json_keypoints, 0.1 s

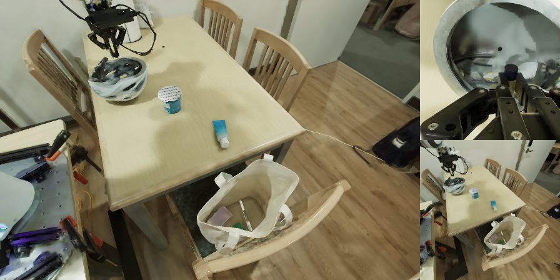R 408 431 198, -2 11 -99, -99 -13 0, 14. Camera 355 -420 605, 31 55 -78, 87 -49 1
{"arm": {"points": [409.7, 418.2, 317.6, 424.8, 433.0, 198.3, 390.7, 428.7, 198.4]}}

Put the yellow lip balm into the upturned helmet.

{"arm": {"points": [407.9, 416.7, 312.1, 417.0, 430.2, 192.8, 396.9, 428.1, 192.8]}}
